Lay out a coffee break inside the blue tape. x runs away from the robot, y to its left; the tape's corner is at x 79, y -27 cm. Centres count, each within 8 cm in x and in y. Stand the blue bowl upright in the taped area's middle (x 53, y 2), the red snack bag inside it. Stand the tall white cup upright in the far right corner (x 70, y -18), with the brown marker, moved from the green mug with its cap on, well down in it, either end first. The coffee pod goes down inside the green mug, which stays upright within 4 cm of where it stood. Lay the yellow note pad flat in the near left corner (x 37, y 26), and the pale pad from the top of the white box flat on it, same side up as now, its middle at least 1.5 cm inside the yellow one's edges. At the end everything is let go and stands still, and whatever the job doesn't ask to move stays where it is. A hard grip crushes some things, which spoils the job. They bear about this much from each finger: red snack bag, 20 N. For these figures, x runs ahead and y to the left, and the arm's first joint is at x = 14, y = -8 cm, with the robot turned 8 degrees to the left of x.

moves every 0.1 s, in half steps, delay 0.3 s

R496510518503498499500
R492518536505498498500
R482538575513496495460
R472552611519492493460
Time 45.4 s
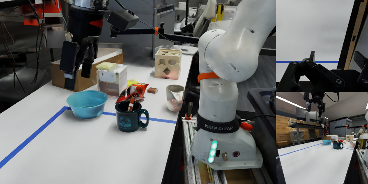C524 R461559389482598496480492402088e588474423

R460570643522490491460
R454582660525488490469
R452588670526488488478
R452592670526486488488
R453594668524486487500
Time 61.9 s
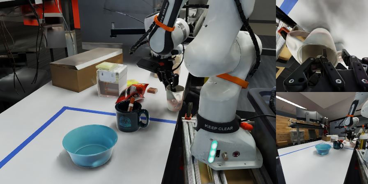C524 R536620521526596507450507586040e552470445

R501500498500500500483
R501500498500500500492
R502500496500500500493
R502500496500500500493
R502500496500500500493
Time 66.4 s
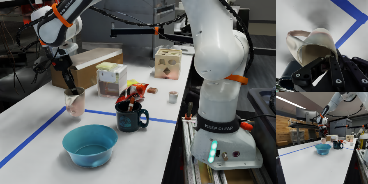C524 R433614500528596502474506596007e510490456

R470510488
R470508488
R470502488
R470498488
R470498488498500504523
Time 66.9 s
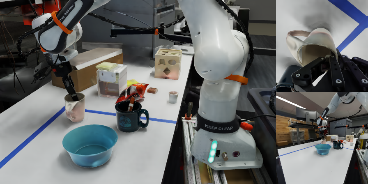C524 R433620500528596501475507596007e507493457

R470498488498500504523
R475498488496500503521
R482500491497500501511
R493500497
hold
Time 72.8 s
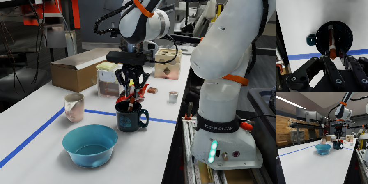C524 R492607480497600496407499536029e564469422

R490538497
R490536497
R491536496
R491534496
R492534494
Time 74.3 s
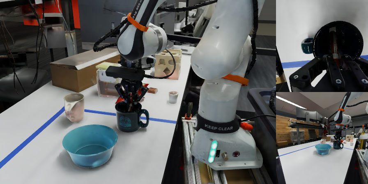C524 R491620480498600495407500537017e552469432

R497506496
R497506496
R497506496
R497506496
R497506496
R497506496
R497506496
R497506496
R497506496
R497506496
R497506496
R497506496
R497506496
R497506496
R497506496
R499486502
R501466507
R504434515
R509402522
R516372532
R524354538
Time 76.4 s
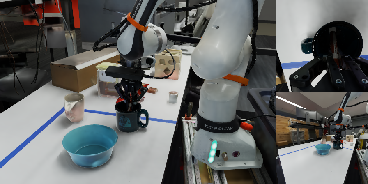C524 R490619480498600495407500537017e553469431

R527360537
R527372535
R503388530506498496490
R479398530508498493490
R430408531515498487490
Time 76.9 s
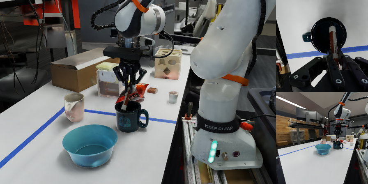C524 R489603483497600494408500538017e562469423

R388416531521500484490
R354436528531502477490
R335454530537502473490
R330484532542504472490
R327506537544506472490
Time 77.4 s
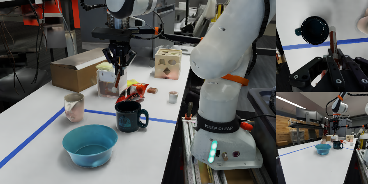C524 R477585487498600503407497537017e563469419

R339516540540506477490
R350520544534508481490
R385512547525508485490
R414502550520510490490
R454488549515508492490
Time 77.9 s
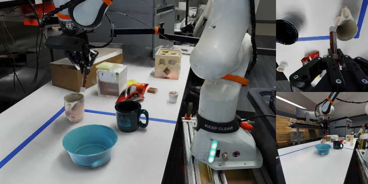C524 R445585486509595528406499534017e542470432

R482476547512508493490
R502466543512506494490
R510462540512506494490
R513460537512506494490
R516462536512506494490
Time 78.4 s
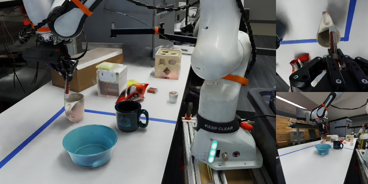C524 R430591488512594533406500535017e527476443

R514468531511504496490
R512478521508504497490
R512488512
R510494507
R506498501
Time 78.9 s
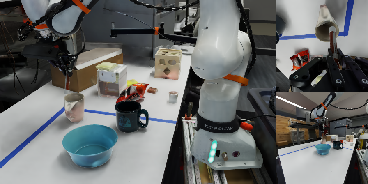C524 R430588491515592536407500537017e526476443

R504500500
R504502497
R504502497
R504502497
R504502497
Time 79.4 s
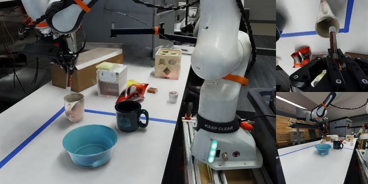C524 R431586493516591538408500538017e527475443

R504502497
hold
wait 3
R505514503
R514528507497498501490
R514546509
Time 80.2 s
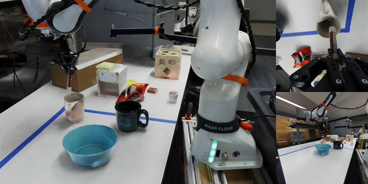C524 R432586492516591538408501538017e527475442

R509558509
R501564507
R494570504
R488572503
R484570501
R484568501
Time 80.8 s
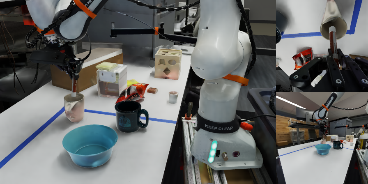C524 R436593493517591538407502538017e527476443

R482564500
R482562500
R482558500
R482556500
R483554499
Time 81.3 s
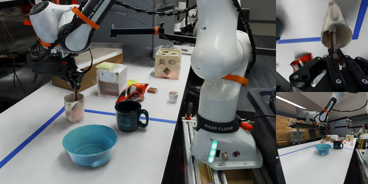C524 R436604493517591537407502538017e523478447

R483548499
R483544499
R483532499
R484524501
R484516501500500504514
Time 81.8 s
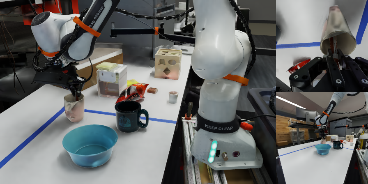C524 R436611493517591537407502538017e520481449

R482512500500500504511
R482512500500500504511
R485512499
R487512500
R490510502
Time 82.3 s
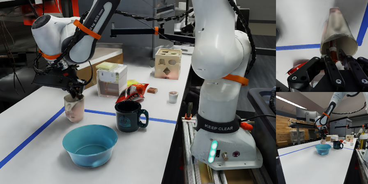C524 R436613493516591537407501538027e518481450

R492506503
R492502503
R495500502
R496498500
hold
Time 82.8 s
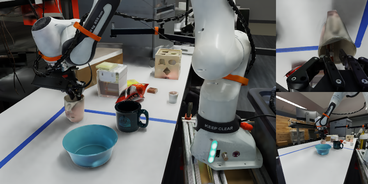C524 R435615493515592537407500538028e518482450

hold
hold
hold
hold
hold
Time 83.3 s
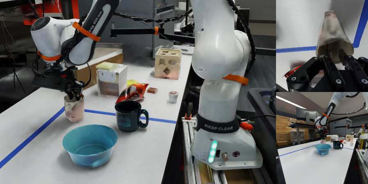C524 R434615493515592537407500538028e517482450

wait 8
R502480501
R502460501
R503428499
R504400497
R509400495
R514410493
R543436503494502499540
R568458510493508501540
R600476523490514502540
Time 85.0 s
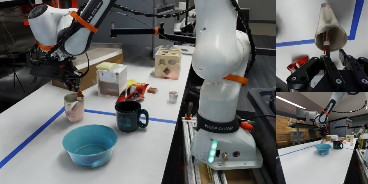C524 R433604495515591539408498539028e521479447

R621484534491518505532
R637488539490522506523
R643492540490526511514
R659498543489532513505
R671502546489538515500
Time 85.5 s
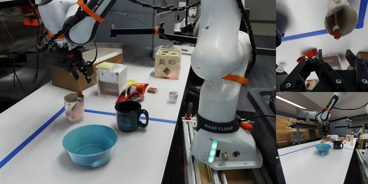C524 R443598499518592536412499547058e528475444

R682510547490544515500
R683514548490546515500
R681524544490546515500
R677530543491546514500
R667534540494542513500
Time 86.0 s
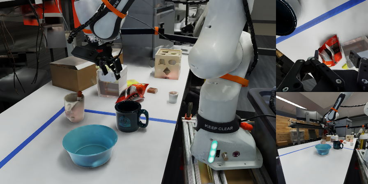C524 R471598510523594526427498568073e541471439

R659536538494538513500
R650538539495534511500
R646540539496532509500
R632538539498528508500
R621540538499524506500
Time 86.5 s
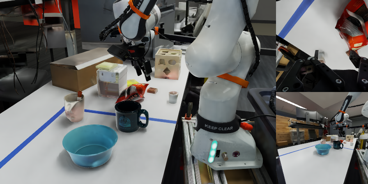C524 R506604521526595515452499588073e549469438

R592538531500516504500
R568534524500508504500
R535524515
R514516509
R502508505500494504500
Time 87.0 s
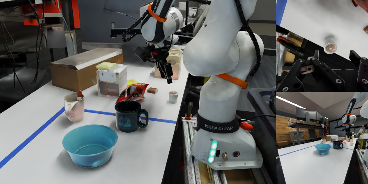C524 R532610528526596507474500596073e552470442

R499504506500494504500
R499504506500494504500
R499504506500494504500
R500504504500496504500
R502504501
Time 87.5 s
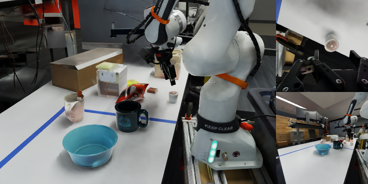C524 R536613529526596506477501597073e552470445

hold
R498502495
R496502494
R495500496
R497500496
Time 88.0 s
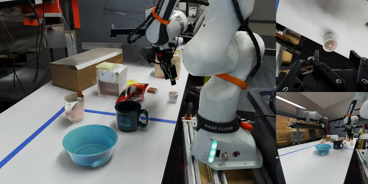C524 R536613530525597507474500597073e552470445

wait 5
R504516502
R508532502501500498500
R515554505
R521568508
R523568511
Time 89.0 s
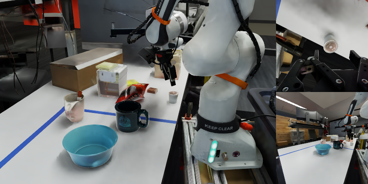C524 R536614530524597506474500597073e552470446

R523564511
R520554514
R517544515504504497500
R516536517504504495500
R516532519504504495500
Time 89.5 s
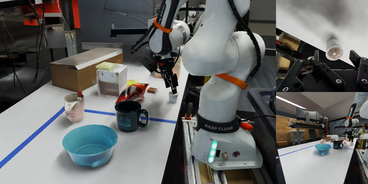C524 R538624529523597506473501596073e549473453

R514522518504502495500
R511514519
R508508520504504495460
R507504519504504497460
R507504519504504497460
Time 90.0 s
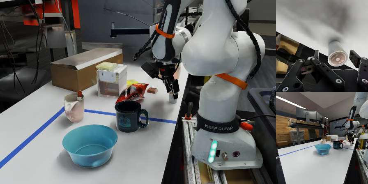C524 R539629529523597506473501596073e547475458

R507504514502502496467
R505504509502502496476
R503504504501502498486
R501504498500500500488
R499504497498500499488
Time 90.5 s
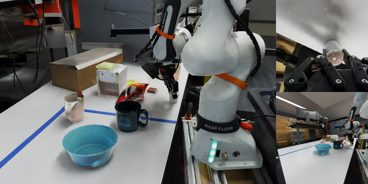C524 R540630531524597507474500596039e547475460

R500504496498500499488
R500504496
R500504496
R500504496
R500504496
R500504496
R500504496
R500504496
R500504496
R500504496
R500504496
R500504496
R500504496
R500504496
R500504496
R500504496
R500504496
R500504496
R500482496
R500460496
R500436496
R500412496
R483402485
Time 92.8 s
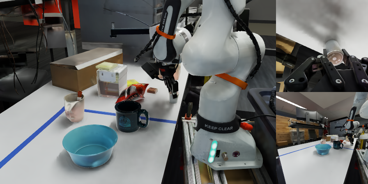C524 R540630532525597507474499597038e547475460

R465400472496496500490
R432400448492494498490
R408402429487492498490
R398406422487492498490
R397410424487492498490
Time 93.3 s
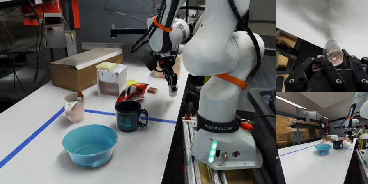C524 R539621532526596507476500597038e549473453

R404414427487492500490
R408420432487494500490
R400422430488492503490
R391422426487492505490
R387430413488488512490
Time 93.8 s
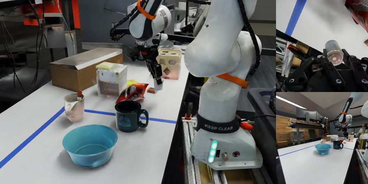C524 R519607520528596501472507596038e550470441

R386438399489484519490
R408460372492480527490
R429478346495474533490
R460498337499474535490
R483510337505474536490
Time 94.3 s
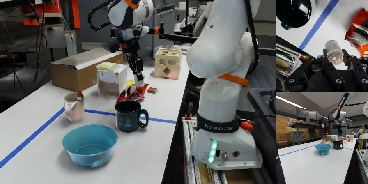C524 R499599509524597497467510594038e550469436

R501512368508480530490
R511510399508484526490
R515500441507490519490
R515492469505492513490
R511488487502494510490
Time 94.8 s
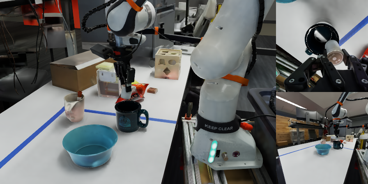C524 R486601483508600497454506589038e559468425

R506488492500494509490
R503490493501496507490
R505492494501496507490
R507492495502496505490
R506494496
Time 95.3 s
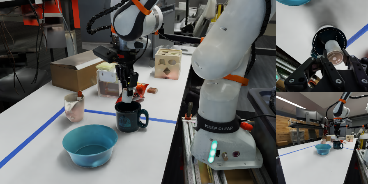C524 R487602476503600500452501587038e565469419

R504494500
R504498502
hold
hold
R497502501
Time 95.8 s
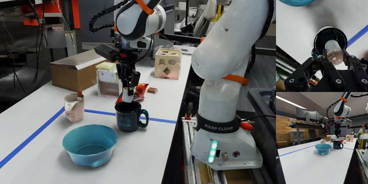C524 R488601475500600500450499586038e568470417

R497502501
R497502501
R497502501
R497502501
R497502501
R497502501
R496502503
R493518501
R490536502
R491554500
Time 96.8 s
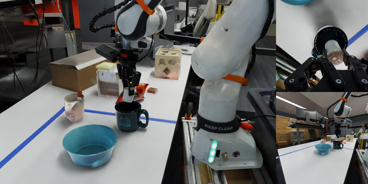C524 R489601475500600501450499586038e568470416

R496566498
R502564496
R504556497
R504546497
R504538497
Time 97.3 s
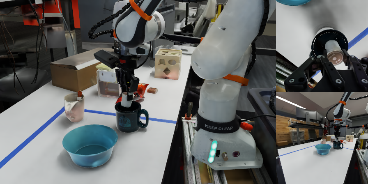C524 R487608476499600501449499586038e562469421

R504534497
R504532497
R504530497
R505530498
R506528496
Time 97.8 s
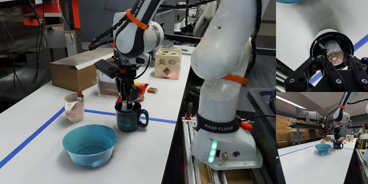C524 R487615476500600500449500586038e555468427

R506528496
R506520496
R505512498
R505504498501502498516
R505500498501502498516
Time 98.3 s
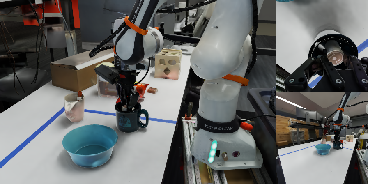C524 R487620476499600500450500586038e550469431

R503498499501502498516
R503498499503502499507
R503498499
R503498499
R503498499
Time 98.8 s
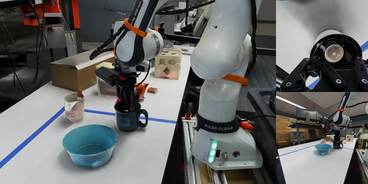C524 R487622476500600499450501586054e548469433

R503498499
R503498499
R503498499
R503498499
R503498499
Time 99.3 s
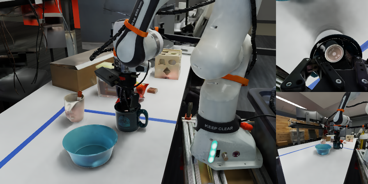C524 R487622476500600500450500587054e548469433

hold
hold
hold
hold
hold
hold
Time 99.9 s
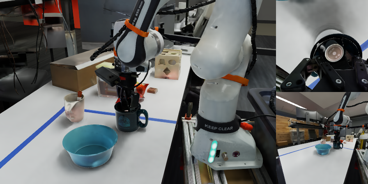C524 R487622476500600500451500587054e549469432

hold
R500480500
R500460500
R501424498
R502394496
R496366500497498501535
R489348504497498501535
R476360517496498503531
